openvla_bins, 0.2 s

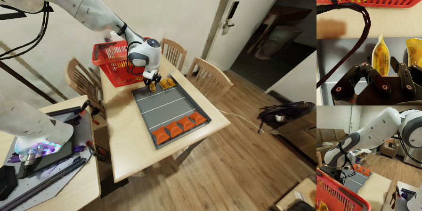R -51 -162 781, -9 43 90, 92 -32 24, 52. Camera 575, -1 -61 -80

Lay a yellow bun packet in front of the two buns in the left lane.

128 124 122 129 129 126 217
